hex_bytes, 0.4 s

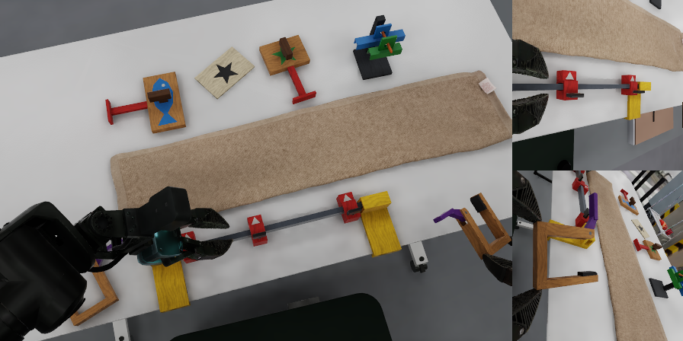R 387 766 144, -65 56 51, 76 50 42, 81. L -54 794 171, 68 71 16, 25 -2 -97, 22. Camera 856, 0 94 34, 100 0 0

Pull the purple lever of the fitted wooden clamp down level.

6F465A7F49B8882A55967AE57F08DB81B879811FFF
